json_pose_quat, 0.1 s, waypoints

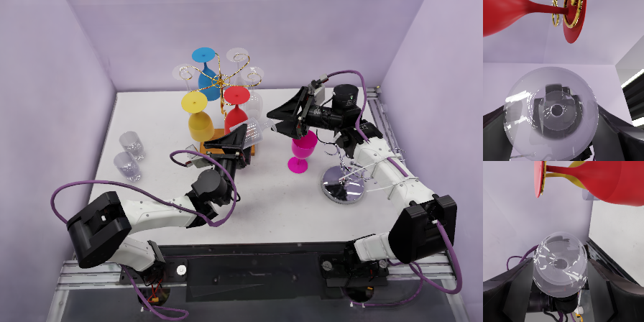R 318 -65 335, 44 88 -20, 5 -25 -97, 56. L 289 18 312, 97 -18 17, -14 20 97, 68. Camera -204 25 954, 53 0 -84, -2 -100 -2
{"right": {"position": [0.318, -0.065, 0.335], "rotation": [0.602, -0.765, 0.118, -0.194], "gripper": 0.056}, "left": {"position": [0.289, 0.018, 0.312], "rotation": [0.630, 0.457, 0.452, 0.436], "gripper": 0.068}}

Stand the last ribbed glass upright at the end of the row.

{"right": {"rotation": [0.601, -0.766, 0.118, -0.196], "gripper": 0.016}, "left": {"position": [0.289, 0.020, 0.312], "rotation": [0.630, 0.457, 0.450, 0.437], "gripper": 0.027}}
